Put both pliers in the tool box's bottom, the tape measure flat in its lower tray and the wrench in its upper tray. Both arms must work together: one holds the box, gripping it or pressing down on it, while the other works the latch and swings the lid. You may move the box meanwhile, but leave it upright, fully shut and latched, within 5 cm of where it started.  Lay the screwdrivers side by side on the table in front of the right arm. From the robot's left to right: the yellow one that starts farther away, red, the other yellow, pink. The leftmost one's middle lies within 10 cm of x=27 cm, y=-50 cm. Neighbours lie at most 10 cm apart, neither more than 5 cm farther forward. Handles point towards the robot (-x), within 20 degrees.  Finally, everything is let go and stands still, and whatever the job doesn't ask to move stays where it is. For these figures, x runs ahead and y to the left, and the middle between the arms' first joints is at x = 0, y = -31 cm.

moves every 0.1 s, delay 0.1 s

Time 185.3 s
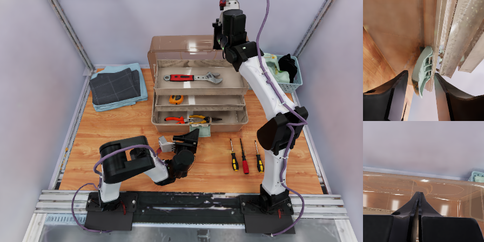C560 R534628417488529595599503511000 L514691342516514598504401513037

R498505498 L498501500500500501463
R498505498 L499502499500501501481
R498505498 L499502499500501502492
R499505498 L499501499500501502492
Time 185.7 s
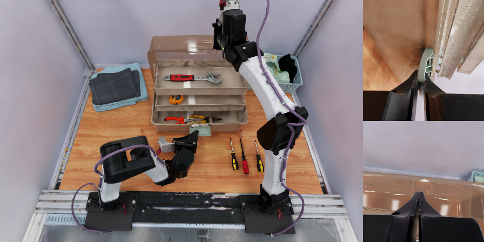C560 R534628417488529595599503511000 L514691342516514598503401514009

R499505498 L499501499500501502492
R498506498
R498505498
R498505498
R499505498
R498505498
R499505498
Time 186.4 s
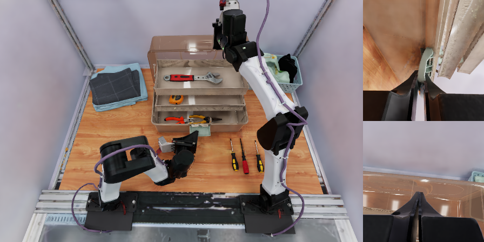C560 R534628417488529595599503512000 L514691342516514598503401514009

R499505498
R499505498
R499505498
R499505498
R498505498
R498505498
R498505498
R500504498500500500500 L500504500
R500503497502500500500 L500506500
R501499484504501501500 L500506500
R502494470505501501500 L500506500
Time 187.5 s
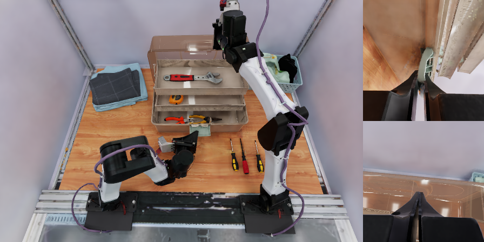C560 R534628417488526596599503512000 L514691342517514598503401513009

R503495457505501500500 L500506500
R502496450505501500500 L500506500
R502499450507502500500 L500506500
R503502452508502500500 L500506500
